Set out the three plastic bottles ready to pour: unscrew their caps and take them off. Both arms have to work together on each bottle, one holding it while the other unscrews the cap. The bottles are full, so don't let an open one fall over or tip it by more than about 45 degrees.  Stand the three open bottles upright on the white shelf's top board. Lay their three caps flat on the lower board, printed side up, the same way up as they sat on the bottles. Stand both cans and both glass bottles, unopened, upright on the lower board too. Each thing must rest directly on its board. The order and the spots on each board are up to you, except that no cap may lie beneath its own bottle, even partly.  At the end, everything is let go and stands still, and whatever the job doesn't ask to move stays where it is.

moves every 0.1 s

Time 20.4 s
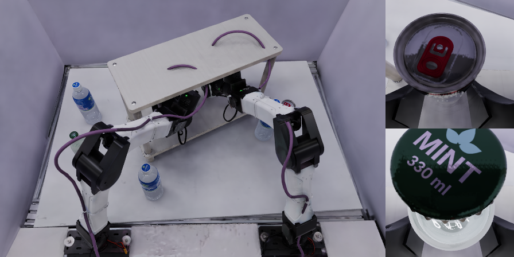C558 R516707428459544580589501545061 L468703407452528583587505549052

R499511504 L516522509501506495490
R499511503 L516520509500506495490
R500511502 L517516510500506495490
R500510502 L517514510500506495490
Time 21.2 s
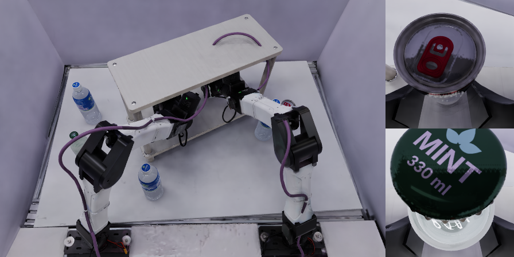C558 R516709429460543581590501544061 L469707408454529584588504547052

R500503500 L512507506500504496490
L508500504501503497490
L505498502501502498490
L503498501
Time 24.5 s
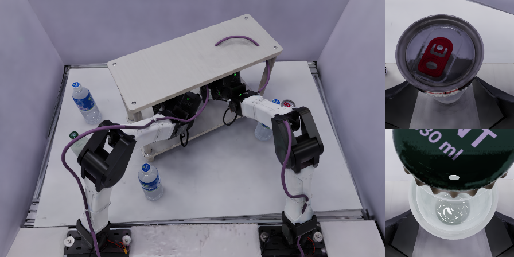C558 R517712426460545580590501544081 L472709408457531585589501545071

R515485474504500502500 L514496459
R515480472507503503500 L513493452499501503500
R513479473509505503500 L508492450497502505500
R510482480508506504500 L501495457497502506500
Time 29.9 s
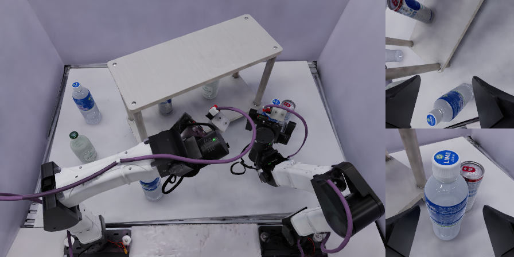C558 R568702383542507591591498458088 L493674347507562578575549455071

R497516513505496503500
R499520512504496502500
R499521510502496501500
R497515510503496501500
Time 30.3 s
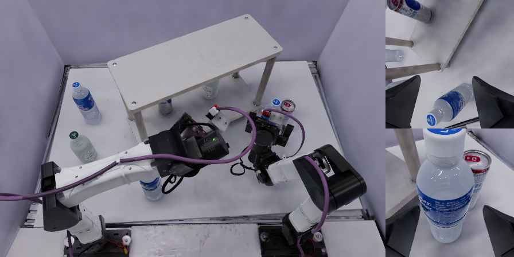C558 R569711386542507590591498458088 L493674347507562578575549455071

R497510510503496501500
R497508508503496501500
R496503507503496502500
R496503506502496501500
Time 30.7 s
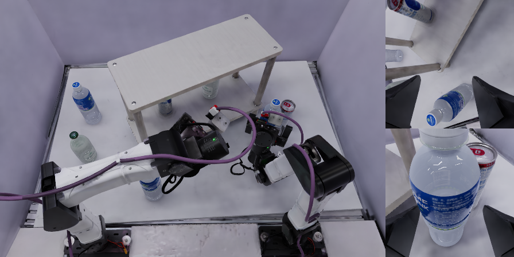C558 R570714388542506591591498458088 L493674347507562578575549455071

R496503506502496501500
R496505506501497501500
R496506506501497501500
R496505506501497501500
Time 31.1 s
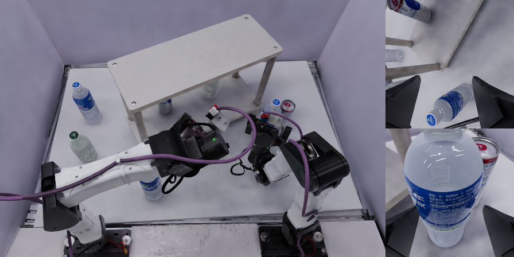C558 R571717389542507590591498458088 L493674347507562578575549455071

R496502507502496501500
R495499506502496501500
R494496506502496501500
R493496505502496501500
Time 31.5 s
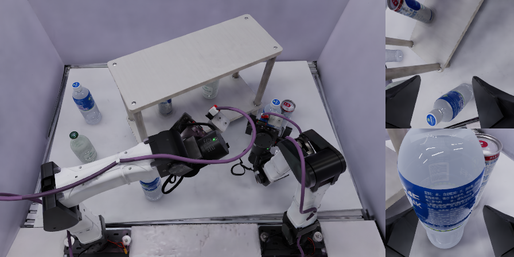C558 R571718389542507591591498458088 L493674347507562579575548455071

R493496504502497501500
R493496504502497501500
R494497504501497501500
R496498503
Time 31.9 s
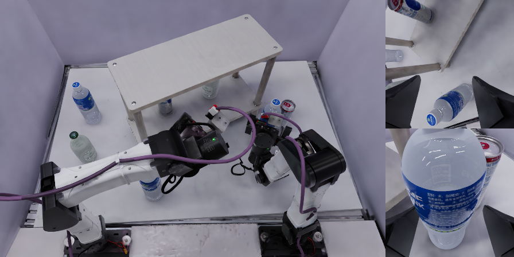C558 R571718389541506591591498459088 L493674347507562579575548455071

R497498503
R497498502
R499499502
R500499502
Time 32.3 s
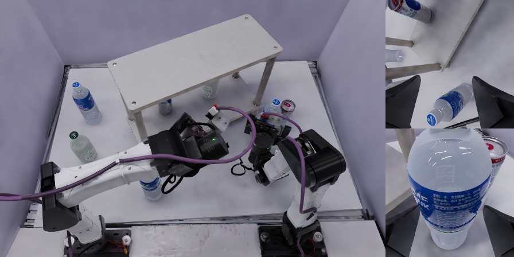C558 R570717390539506592592499461088 L493674347507562579575548455071

R500499501
hold
hold
hold
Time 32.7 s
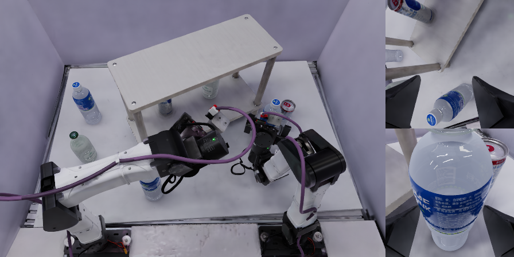C558 R570717390539506592592499461088 L493674347507562579575548455071

R501501500500500500460 L500500500500500500484
R501500500500500500460 L500500500500500500484
R500500500500500500460 L500500500500500500489
R501500499500501500460
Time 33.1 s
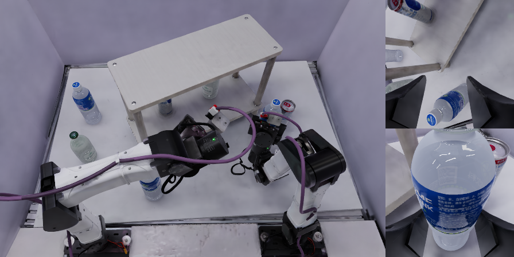C558 R569717390539506592592499461057 L493674347507562579575548455056

R501500499500501500460
R501500499500501500460
R501500499500501500460
R501494501502501501490 L501500499500504503500
R500489503505501502490 L502500497499508505500
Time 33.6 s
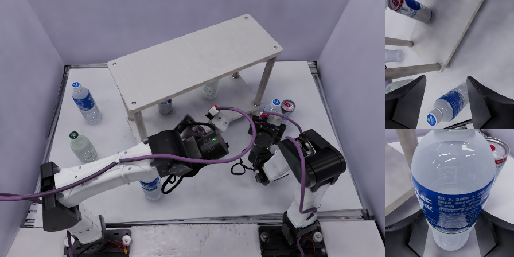C558 R569717390539506592592499461057 L493674347507562578575548455056

R498482505507502503490 L503500496498512507500
R496475507510502504490 L504499494497515508500
R494466509511502505490 L504500492497518510500
R491456510513501505490 L504501490496521511500
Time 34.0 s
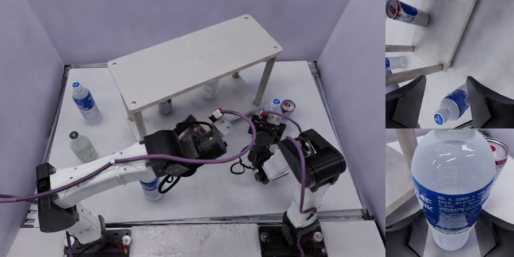C558 R569717391539506592592499461057 L493673346512564576567551447056

R483449505512497504490 L505502489496524513500
R477441499512493502490 L505501489496525514500
R472441492512488501490 L506501489497526514500
R471447486512485499490 L506502488497527514500
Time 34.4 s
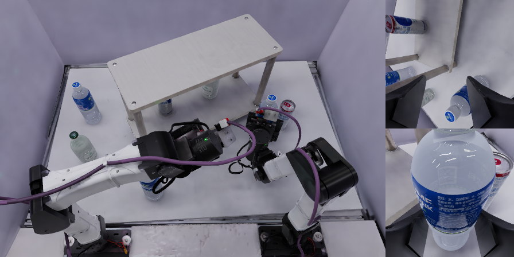C558 R564709390534506594594497467057 L494672342521569570546556431056

R471461479509483497490 L506502488497527514500
R471475473506482495490 L506501488497527514500
R469479470505482494490 L506501488497527514500
R467475469506481496490 L505502487496527515500
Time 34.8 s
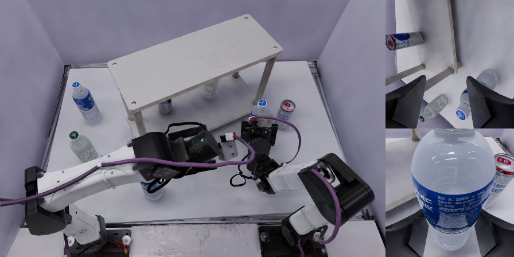C558 R556708381518508598598488483057 L495672340528573562522558422056

R465471468508481497490 L503500486497527515500
R464470467508482498490 L503497486497527514500
R474473478508487500490 L503495489498521510500
R475476477508488499490 L503493489498521509500
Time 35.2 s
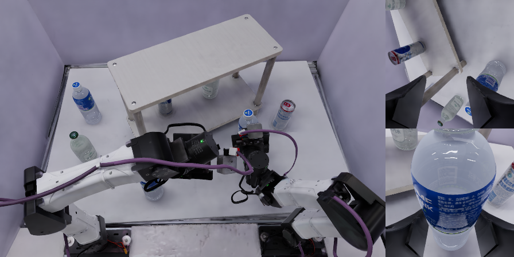C558 R546706372500508600598482501057 L496673337531578554498557418056

R476478475508489499490 L503494489498521510500
R480479478508491500490 L502495490498518508500
R476476476508489501490 L503495489498519508500
R478474475509490502490 L503496488498520510500
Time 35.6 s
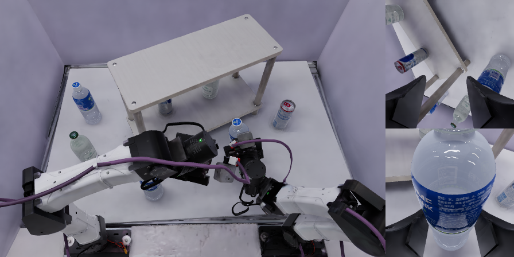C558 R538706364487509599596475515057 L496672335533581548481555419056

R483475478509493503490 L502495489498518508500
R478477475509491503490 L503495489498519509500
R478479475508491502490 L503499489498521511500
R483480479507493503490 L503499490498518510500
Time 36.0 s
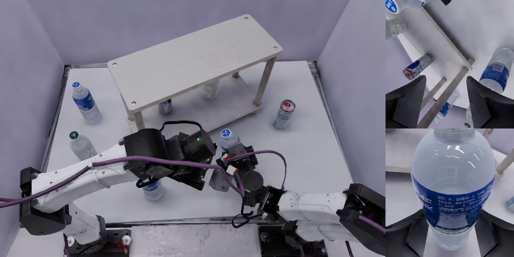C558 R531706357476509597592470525057 L496670333535584543467553422056

R479480476507491504490 L504500489498520511500
R479480476507491504490 L505502488497521512500
R483481480507493505490 L505503489497518511500
R479483477506491504490 L505503489497519511500
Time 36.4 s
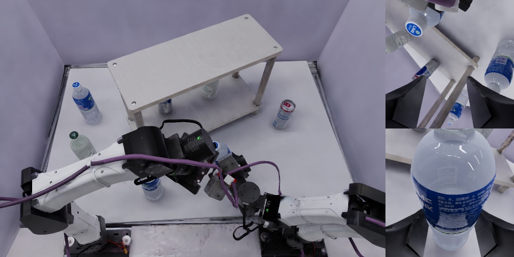C558 R522706348462509592585464539057 L496668330535587536449550430056

R480484479505492504490 L505503489497519511500
R483484482505494505490 L505503490497517510500
R482486483505493505490 L505503490498516509500
R485485487504495505490 L504503490498515509500
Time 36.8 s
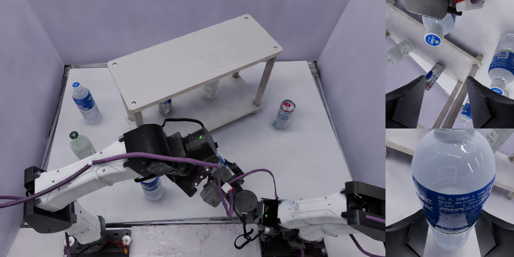C558 R518707342453510588579461547057 L497668329534589532438546436056

R485484488504496506490 L504503490498514508500
R486480490504497508490 L505503492497512507500
R488480493504498509490 L504504492497510507500
R489478495504499509490 L504504493497509506500
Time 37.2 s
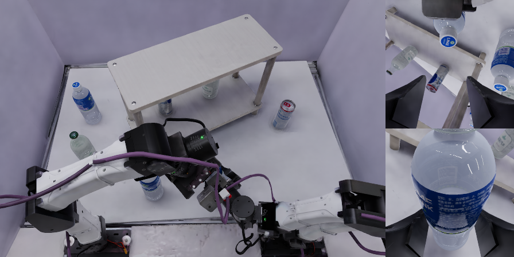C558 R514709337448513584573456552057 L498667327533590528430543443056

R489476496504499510490 L504504493498508506500
R488475495504499511490 L503504493498508505500
R487475495504499511490 L504504493498508505500
R486475495504499512490 L504505494497507505500
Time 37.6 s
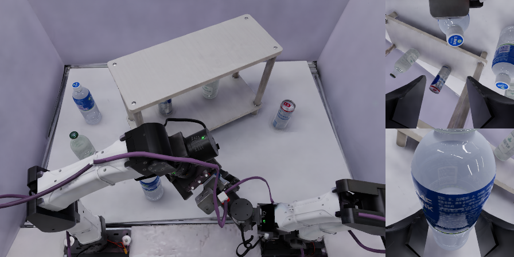C558 R513711335445514582570453555057 L498667326532591527426542447056

R488473498503500513490 L504505495497506505500
R490470500503501514490 L504505495497505504500
R491468502503502515490 L503505495498504504500
R491468501503502515490 L502505496498503503500
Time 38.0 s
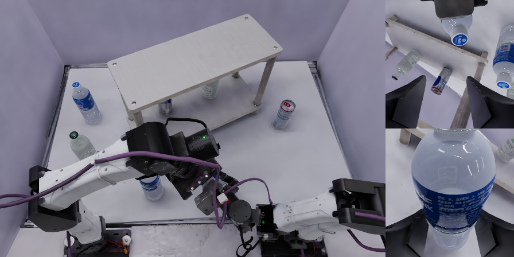C558 R512712335444515582568452555057 L498667326531591526424540448056

R491468501503502515490 L502505496498503503500
R491468502503502515490 L502504497498502503500
R492469502503502515490 L502503497498502502500
R493471502503502514490 L501501498
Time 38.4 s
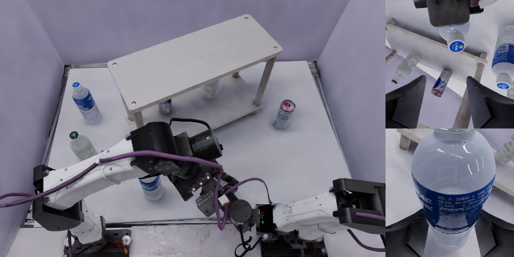C558 R511709335444512582571454554057 L499668325529593523422537449056

R495477501502501512490
R496484500501500509490
R497491500501500506490
R498496500500499503490
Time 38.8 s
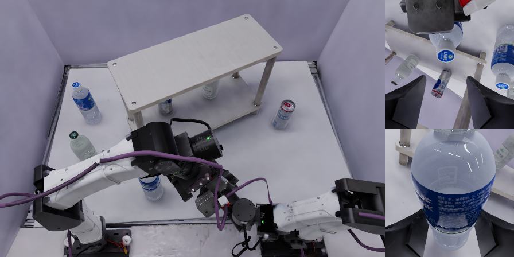C558 R510703335445505584576460552057 L499668325529593523422537450056

R498500499
R498503499
R499504499
R499504499
R499504499
R499504499
R499504499
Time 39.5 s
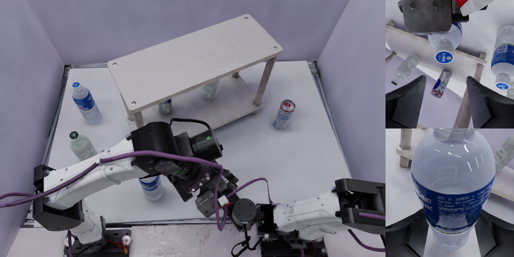C558 R510703335445504583576461552057 L499668325529593523422537450056

R499504499
R500503500
R500503500
R501503500 L504506501
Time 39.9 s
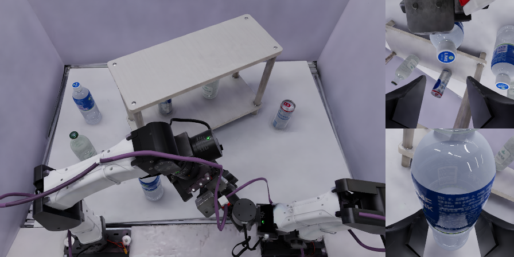C558 R510703335444505583575461553057 L499668325529593523422537450056

L507512502
L510516502
L510518502
L509516502
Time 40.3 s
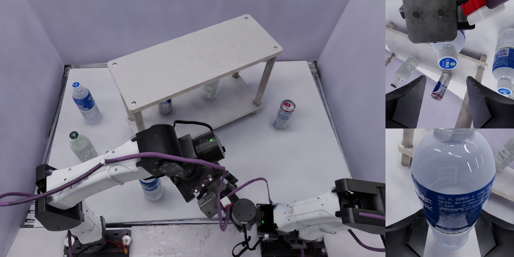C558 R510704335444505583575460553057 L500671325529593522422537450056

L508514502
L506514502
L505513502
L505514502
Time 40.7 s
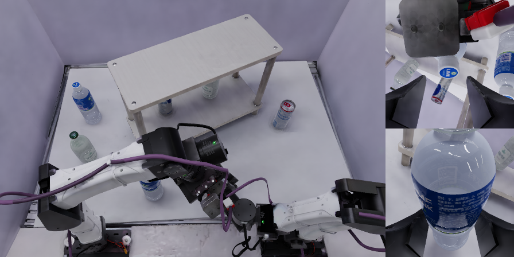C558 R510704335444505583575460553057 L502675326529593522422536450056

L504512502
L503508502
L502505501
L501503501
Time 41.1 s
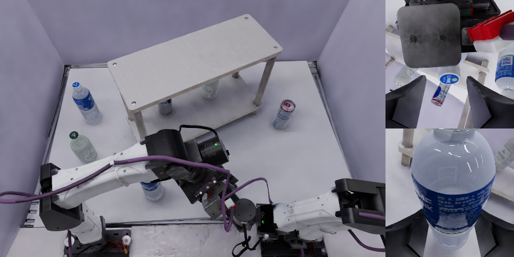C558 R510704335444505583575460553057 L503676326529593523422537450056

L500504501
L499504501
L499503501
hold
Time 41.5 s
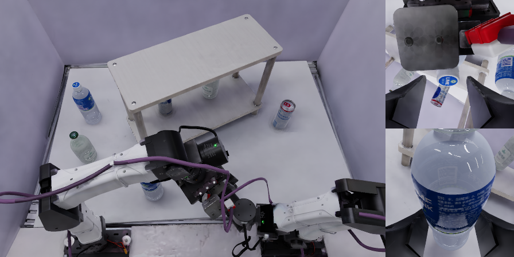C558 R510704335444505583575460553057 L503677326529593523422537450056

hold
hold
L500501500500500500460
L500501499500500500460
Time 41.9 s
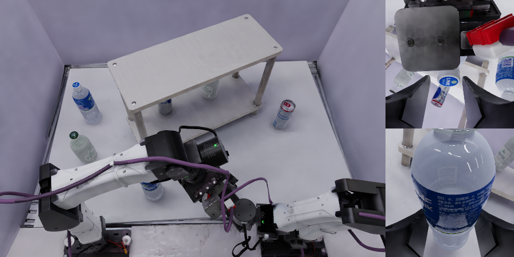C558 R510704335444505583575461553057 L503677326529593523422537450036

L499500499500500500460
L501499500500500500472
L501499501500499500472
L501499501500499500472
L501499500493478494490
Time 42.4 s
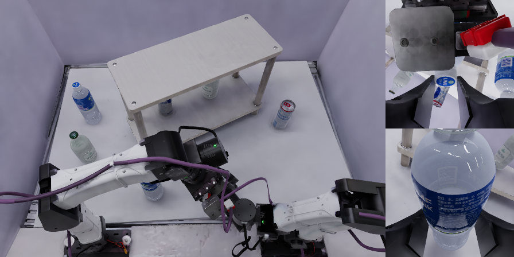C558 R510704335444505583575461553057 L502677326529593522422537449028

L501499500486457489490
L501499500480438485490
L502499500476428482490
L502500500474423480490
